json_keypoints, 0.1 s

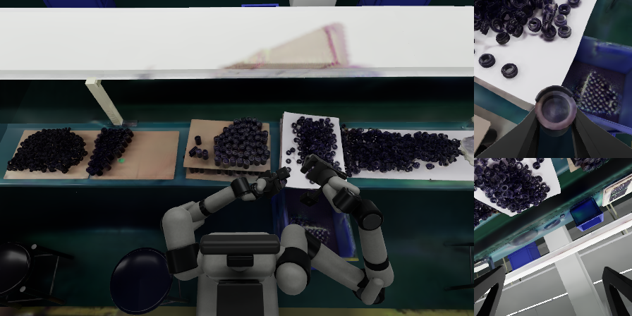R 275 -266 422, 79 -3 -61, 34 85 40, 89. L 323 -188 157, 29 -73 -62, -94 -33 -6, 27. Camera -117 17 1197, 48 -2 -88, -2 -100 1
{"right": {"points": [179.9, -262.3, 495.8, 256.2, -312.1, 400.5, 293.3, -219.1, 444.4]}, "left": {"points": [288.1, -100.7, 231.0, 301.4, -196.1, 155.8, 345.5, -180.6, 158.5]}}

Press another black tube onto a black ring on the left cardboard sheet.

{"right": {"points": [179.9, -261.3, 497.8, 256.2, -311.0, 402.5, 293.3, -218.2, 446.3]}, "left": {"points": [312.6, -63.5, 233.1, 338.0, -155.4, 159.5, 356.9, -148.9, 160.6]}}
